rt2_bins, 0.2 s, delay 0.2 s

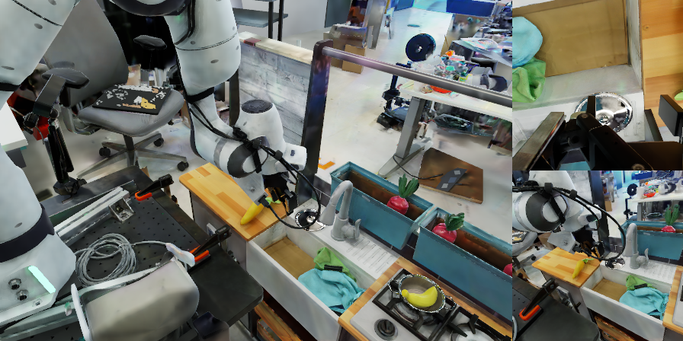R 578 -74 96, 25 -3 -97, 13 99 0, 60. Camera 67 -587 743, 51 63 -59, 78 -63 0

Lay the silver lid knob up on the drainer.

0 128 128 128 128 128 128 75
